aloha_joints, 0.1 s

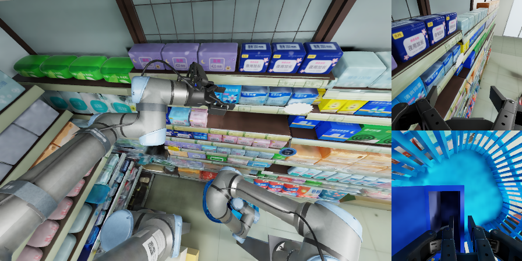R joints -26 -212 -91 33 86 86, 248 -153 -646, 7 -3 -100, -39 -92 0, 25. L joints -84 -77 -126 -31 30 50, 462 -9 382, 38 -83 -41, -91 -42 0, 85. Camera 68 1 765, 53 18 -83, 19 -98 -10
[-1.463, -1.349, -2.197, -0.545, 0.528, 0.866, 0.97, -0.456, -3.704, -1.585, 0.582, 1.495, 1.498, 0.29]

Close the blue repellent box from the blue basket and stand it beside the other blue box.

[-1.463, -1.349, -2.197, -0.545, 0.528, 0.866, 0.97, -0.454, -3.711, -1.575, 0.577, 1.495, 1.499, 0.29]
